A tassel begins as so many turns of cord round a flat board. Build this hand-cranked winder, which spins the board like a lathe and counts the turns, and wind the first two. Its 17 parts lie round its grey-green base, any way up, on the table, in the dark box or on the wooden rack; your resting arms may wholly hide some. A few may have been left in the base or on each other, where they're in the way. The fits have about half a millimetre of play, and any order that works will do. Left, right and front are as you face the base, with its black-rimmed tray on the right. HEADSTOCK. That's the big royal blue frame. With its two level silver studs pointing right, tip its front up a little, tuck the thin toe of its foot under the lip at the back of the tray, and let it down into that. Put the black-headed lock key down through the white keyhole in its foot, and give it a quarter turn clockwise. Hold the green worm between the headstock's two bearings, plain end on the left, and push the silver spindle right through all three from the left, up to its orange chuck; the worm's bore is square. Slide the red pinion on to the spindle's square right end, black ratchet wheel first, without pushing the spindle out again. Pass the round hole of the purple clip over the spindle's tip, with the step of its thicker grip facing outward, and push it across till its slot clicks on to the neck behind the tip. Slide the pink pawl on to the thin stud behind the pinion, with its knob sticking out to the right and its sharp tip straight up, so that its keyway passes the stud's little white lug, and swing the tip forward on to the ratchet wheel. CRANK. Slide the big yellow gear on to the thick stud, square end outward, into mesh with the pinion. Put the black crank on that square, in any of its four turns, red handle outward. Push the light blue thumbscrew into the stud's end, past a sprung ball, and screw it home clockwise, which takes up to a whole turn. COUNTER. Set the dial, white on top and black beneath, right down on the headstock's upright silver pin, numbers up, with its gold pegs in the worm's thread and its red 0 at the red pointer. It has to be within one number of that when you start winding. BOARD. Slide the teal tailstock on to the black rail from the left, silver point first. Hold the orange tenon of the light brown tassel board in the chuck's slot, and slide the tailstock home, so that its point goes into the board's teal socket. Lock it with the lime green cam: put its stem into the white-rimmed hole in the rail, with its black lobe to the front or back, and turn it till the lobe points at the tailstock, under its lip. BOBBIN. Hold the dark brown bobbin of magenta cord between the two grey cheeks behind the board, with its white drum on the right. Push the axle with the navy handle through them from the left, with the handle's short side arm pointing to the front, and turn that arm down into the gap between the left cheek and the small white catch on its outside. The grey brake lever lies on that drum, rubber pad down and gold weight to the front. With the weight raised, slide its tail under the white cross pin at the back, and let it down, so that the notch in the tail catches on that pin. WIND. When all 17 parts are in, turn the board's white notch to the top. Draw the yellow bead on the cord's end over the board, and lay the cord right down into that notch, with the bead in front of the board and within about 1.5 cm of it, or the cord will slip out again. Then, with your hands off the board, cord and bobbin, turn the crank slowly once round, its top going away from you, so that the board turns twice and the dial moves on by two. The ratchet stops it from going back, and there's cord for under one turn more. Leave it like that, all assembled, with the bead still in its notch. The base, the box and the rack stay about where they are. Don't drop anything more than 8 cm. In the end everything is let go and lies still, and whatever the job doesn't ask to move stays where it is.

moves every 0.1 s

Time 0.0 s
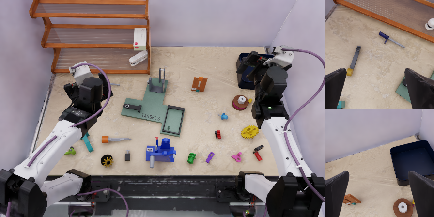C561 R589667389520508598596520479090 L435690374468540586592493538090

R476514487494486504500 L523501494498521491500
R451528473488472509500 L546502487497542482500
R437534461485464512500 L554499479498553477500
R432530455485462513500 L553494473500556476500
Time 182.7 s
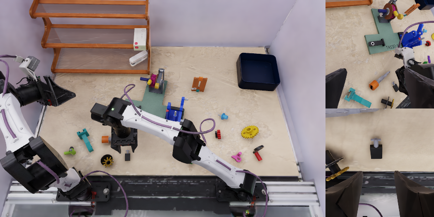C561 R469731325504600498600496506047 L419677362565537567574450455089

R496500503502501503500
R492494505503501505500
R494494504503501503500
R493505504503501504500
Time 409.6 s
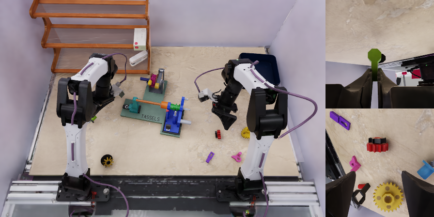C561 R569726352471586458515548587069 L430728365479591464575491434008

L544478527527526450492
L546486527528527448492
L545490526527526448492
L545490526527526448492
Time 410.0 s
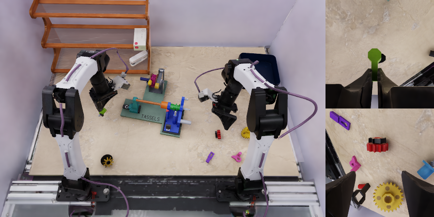C561 R569726352471586458515548587069 L440723369515597483551478417008

L546486526528526448492
L548481526530526447492
L549477526532526447492
L548475525533525446492
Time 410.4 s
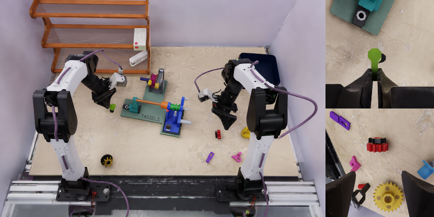C561 R569726352471586458515548587069 L449722373553584492523477405008

L542478524531523450492
L536481523529520454492
L528499518521515464492
L522518512514510473492
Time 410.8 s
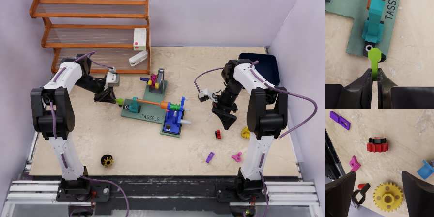C561 R569726352471586458515548587069 L456721377578563495500491400008

L517515508509505481492
L513506506508502486492
L510495508509501489492
L509492508508500490492
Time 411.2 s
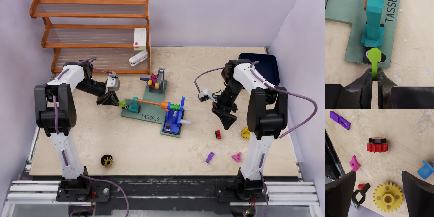C561 R569726352471586458515548587069 L458726378582557493496494400009

L508492506506500491492
L507493505505499491492
L506493504504499492492
L505494503503499494492
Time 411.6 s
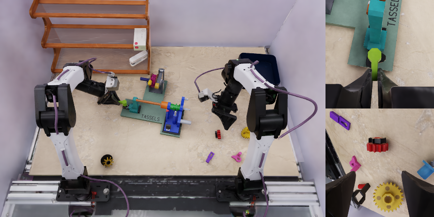C561 R569726352471586458515548587069 L459725378584553495496497400009

L504494503502499496492
L503495502
L501497500
L500498499
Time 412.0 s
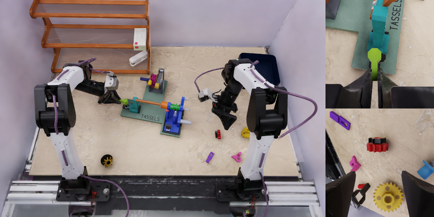C561 R569726352471586458515548587069 L460724379586550496496499400009

L500498498
L499498499
L500498499
L500498499
L499498499
L499498499
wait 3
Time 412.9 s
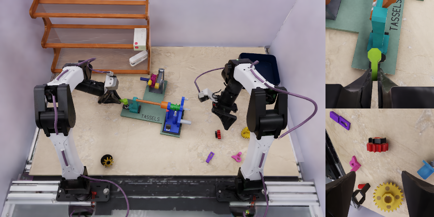C561 R569726352471586458515548587069 L460724379586550497496500400009

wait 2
L500502499
L499505499499501501492
L499507499500503501492
L499509499500503501492
L499511501500504501492
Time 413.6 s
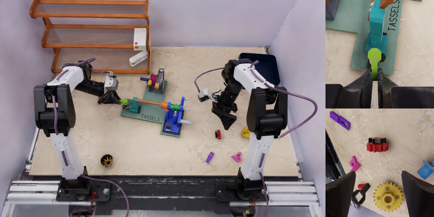C561 R569726352471586458515548587069 L460723378586550496495499400009

L499514503500504501492
L499516504499503501492
L499516505
L499514505
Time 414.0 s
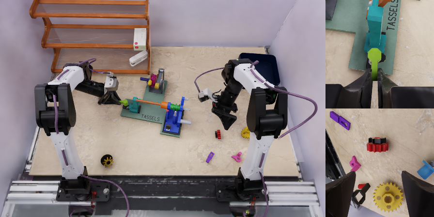C561 R569726352471586458515548587069 L460724378586550494494498400009

L499512505
L499511505
L499511505
L499511505
L499510504
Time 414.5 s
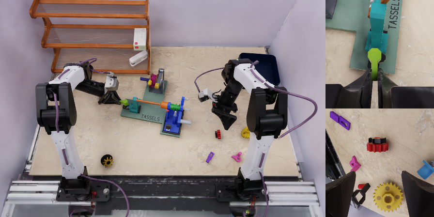C561 R569726352471586458515548587069 L459726379586550493494498400009

L499507501
L500503500
hold
hold
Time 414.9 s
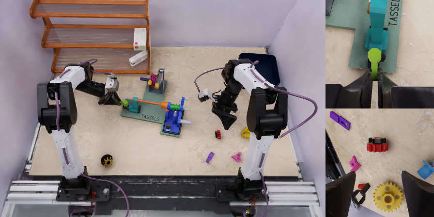C561 R569726352471586458515548587069 L459728379586551493493498400009

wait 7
L500499501
L501500502501501500492
hold
hold
hold
L499502499
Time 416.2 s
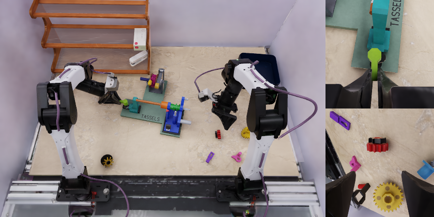C561 R569726352471586458515548587069 L459727380586551493492499400009

L500502499
L500502499
L500502499
hold
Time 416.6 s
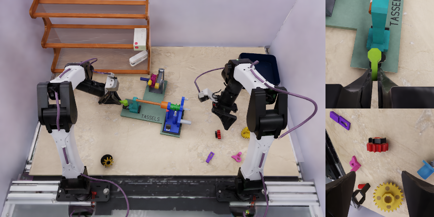C561 R569726352471586458515548587069 L459728380586551493492499400009

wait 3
L500501500
L500503501501499500492
L501505500
L501506499500500499492
L501506499
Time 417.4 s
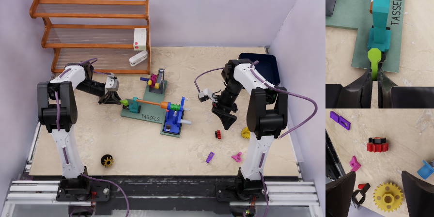C561 R569726352471586458515548587069 L459728380586551493492500400009

L501506497
L501505498
L501505497
L501505498
L501505497
L501505497
L501505497
L501505498
L500504498
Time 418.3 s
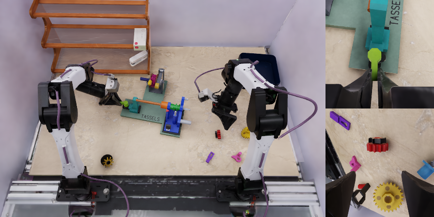C561 R569726352471586458515548587069 L459730380586550492492499400009

hold
L500496500
L500496500
L500496500
L500496500
L500496500
L500496500
L500496500
L500496500
L500498500
L500500501501499501492
L500502501
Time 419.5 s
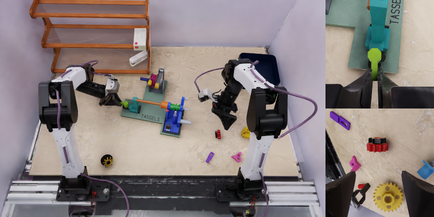C561 R569726352471586458515548587069 L459730380586550492492499400009

L500504501
L499503501
L499504500
L499503500
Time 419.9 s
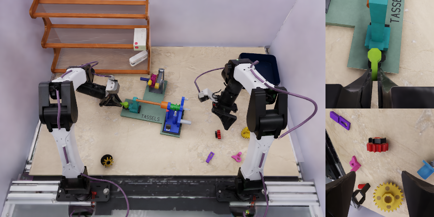C561 R569726352471586458515548587069 L459731380586550493492499400009

L499502500
L499502500
L499502500
L499502500
L499502500
L499502500
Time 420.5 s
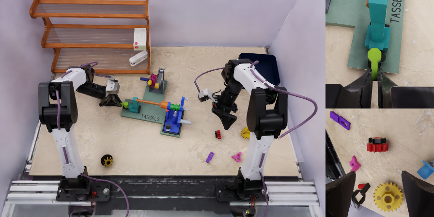C561 R569726352471586458515548587069 L459731380586550493492500400009

L500502500
L500502500
L500502501
L499502501
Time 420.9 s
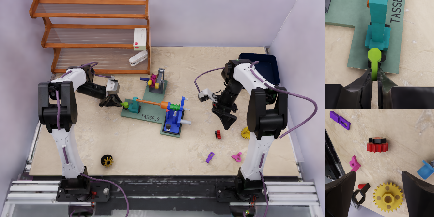C561 R569726352471586458515548587069 L459731380586550494493499400009

L499502501
L499502501
L499501509501491500492
L498501518503481500492
L498499517503475500492
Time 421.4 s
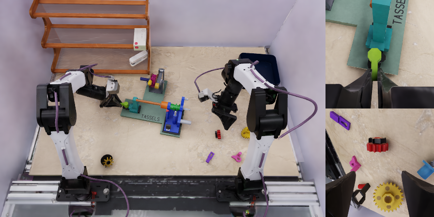C561 R569726352471586458515548587069 L460731379586550501501499400009

L499497517503473500492
L498496516503473499492
L498495516503473500492
L497495514503473500492
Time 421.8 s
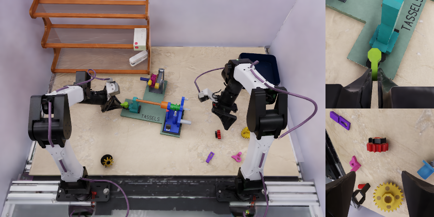C561 R569726352471586458515548587069 L460731379584549521526498403009

L497495513502473501492
L497495512502472501492
L496495511502472501492
L496496510502471501492
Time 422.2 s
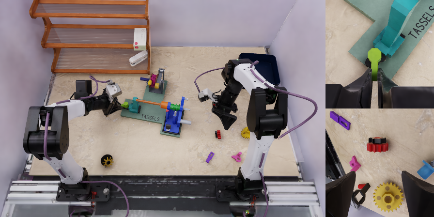C561 R569726352471586458515548587069 L460731378577550540547499412009

L495496509501471500492
L495496509501470500492
L494497508500470500492
L494497507500469500492
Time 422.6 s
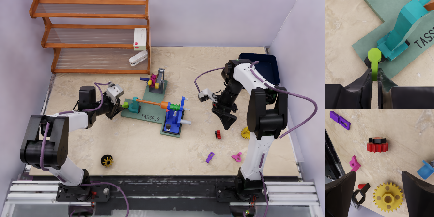C561 R569726352471586458515548587069 L461731377564551557567499426009

L493498506500469500492
L492498505500469500492
L491499505500469500492
L491500504500469501492
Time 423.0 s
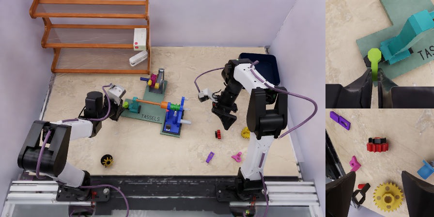C561 R569726352471586458515548587069 L461731376549551571583498444009

L491500503500469501492
L491500502501469501492
L491500502501469500492
L497500500501474501492
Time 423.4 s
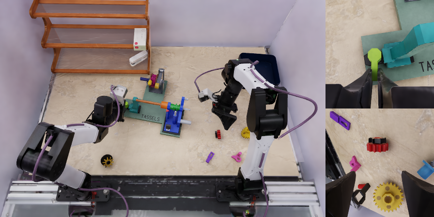C561 R569726352471586458515548587069 L462731376530551580594498466009

L503500499500480501492
L502500499500486501492
L500501500500491501492
L499501501499495500492
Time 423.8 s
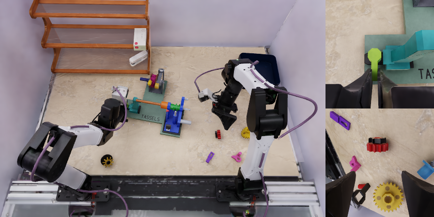C561 R569726352471586458515548587069 L463731375519550584598499478009

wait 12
L500500500500499500492
L500499500500500500492
L500499500500500500524
L500499500500500500524
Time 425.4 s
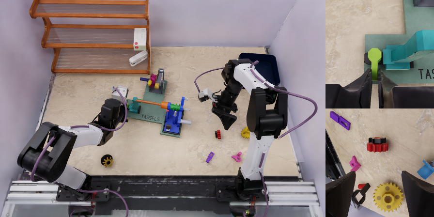C561 R569726352471586458515548587069 L462732375519551584598499479020

L500499500500500500522
L501495503
L502492505503500499500
L502492505503500499500
L502492505503500499500
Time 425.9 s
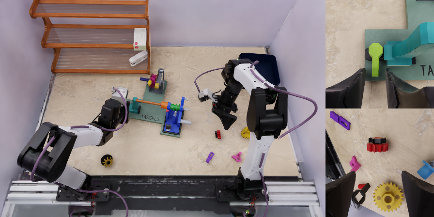C561 R569726352471586458515548587069 L462733374518553583598499479031

L500491497502500499500
L498491490501500500500
L497493489
L496493479
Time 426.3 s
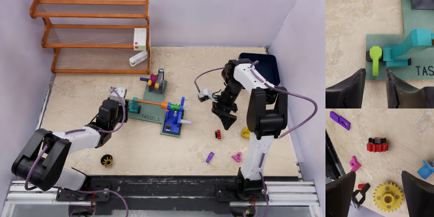C561 R569726352471586458515548587069 L462728373519549585598498479031

L495492472498500501500
L496496475
L496500483
L496510491496499503500
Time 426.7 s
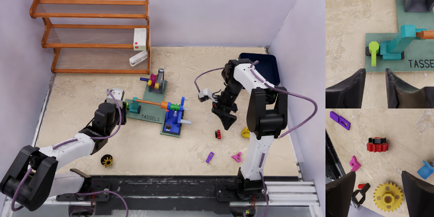C561 R569726352471586458515548587069 L461722369521546586598497478031

L496517492494499504500
L497515493495500503500
L498514494496500503500
L499512495496500502500
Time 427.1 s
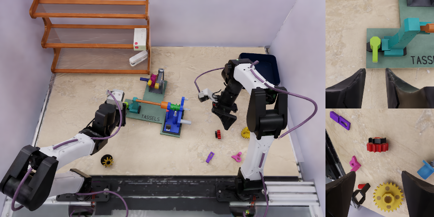C561 R569726352471586458515548587069 L461724367520549585598498479031

L499509497497500502500
L500504499
hold
hold
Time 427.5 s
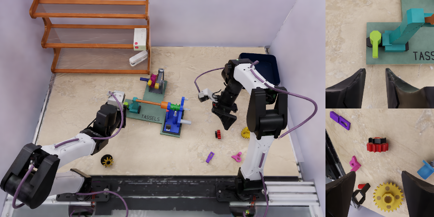C561 R569726352471586458515548587069 L461726367519551584598499479031

L500498501
hold
L501498501
hold
L500498501
hold
L500498501
L501498501
R495512498502502501481
R492521497504503501481
R490526497505503501486
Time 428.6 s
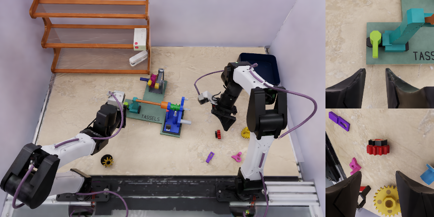C561 R569730350471585456516549586051 L461726367519551584598499479031

R488522499505502502500
R487516502506502502500
R488512500505501503500
R489510498504501502500
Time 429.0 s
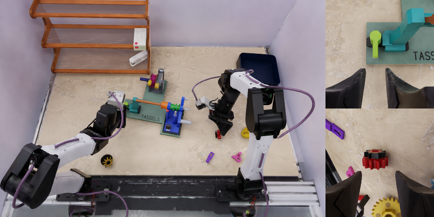C561 R567736348471585456516549586051 L461726367519551584598499479031

R490507499504501502500
R490505499504501502500
R491504499504501502500
R492503498503501502500
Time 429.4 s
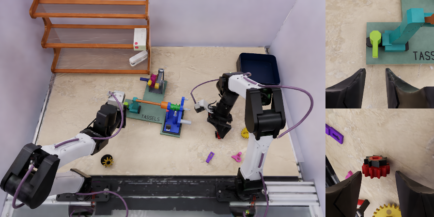C561 R566739346471585456516550585051 L461726366519551584598499479031

R492502497503501502500
R492500499503501502500
R492499500503501502500
R493498502503501502500
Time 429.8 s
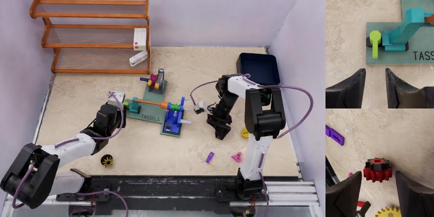C561 R566739345471585456516550585051 L461726367519551584598499479031

R493498502503501502500
R493498502503501502500
R493498502503501502500
R494498502503501502500
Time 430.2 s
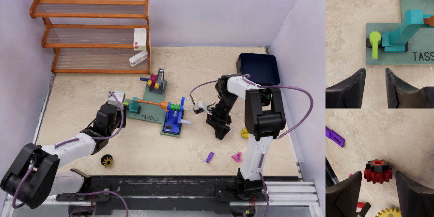C561 R565739345471585457516549586051 L461726367519551584598499479031

R496499502502500502500
R498499502
hold
hold
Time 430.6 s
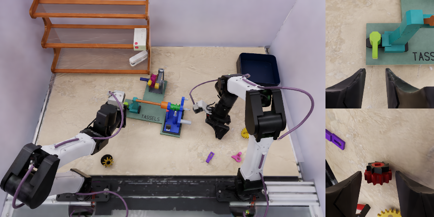C561 R564739345469585458516548586051 L461726367519551584598499479031

hold
hold
R501500500500500500460
R501500500500500500460
R501500500500500500460
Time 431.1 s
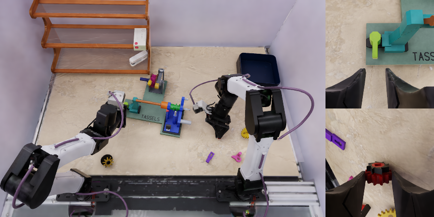C561 R564739345469585458516548586038 L461726367519551584598499479031

R501500500500500500462
R501500500500500500462
R501500501500500500462
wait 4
R501489500
R501478499
R497463502506500500490
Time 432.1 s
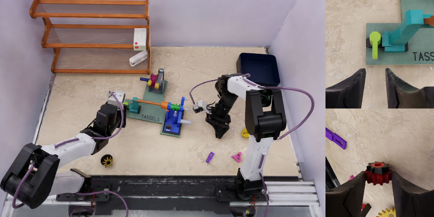C561 R564737345469585458516548586038 L461726367519551584598499479031

R494450505512501500490
R484455525532502502490
R474466542548503504490
R469476546556503504490
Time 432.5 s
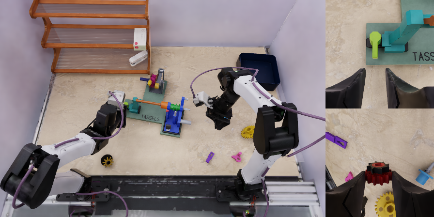C561 R560724351466593486514520597038 L461726367519551584598499479031

R469482547558504504490
R472479550558505504490
R473474553560506505490
R476477545556507504490
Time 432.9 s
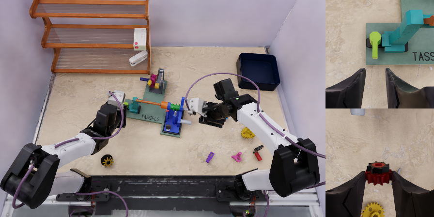C561 R552721356462587531512472595038 L461726367519551584598499479031

R478481535551507504490
R471486528537506504490
R464488526526504504490
R470485527517505505490
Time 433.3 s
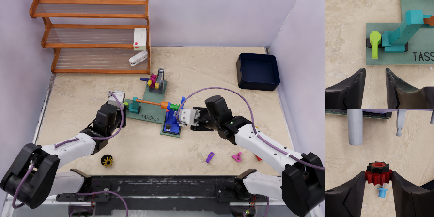C561 R543721358460575553509446583038 L461726367519551584598499479031

R482488524512506504490
R494488520509507504490
R497488518508506504490
R496489516508505504490
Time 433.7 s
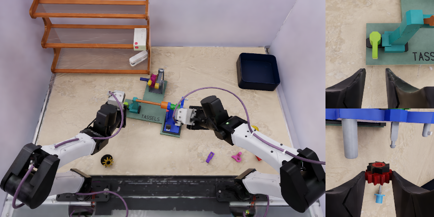C561 R541721360460573556511443581038 L461726367519551584598499479031

R496490515507505503490
R496491514506504503490
R496493510505503502490
R496494507504501502490
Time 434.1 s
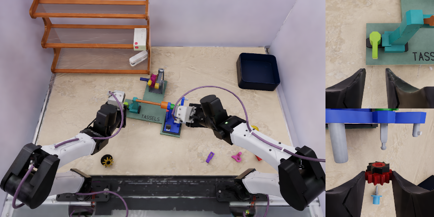C561 R541720363462570561515440579038 L461726367519551584598499479031

R497494504503500502490
R498496502
hold
hold
